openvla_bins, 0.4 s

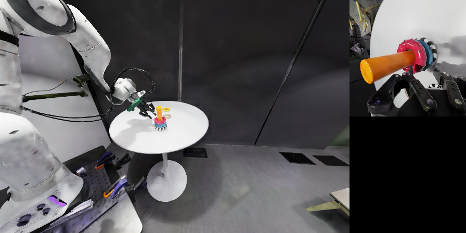R -175 -1 816, 63 70 34, -77 52 37, 45. Camera 498, -1 -87 -49

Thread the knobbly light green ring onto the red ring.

114 113 158 93 99 95 255
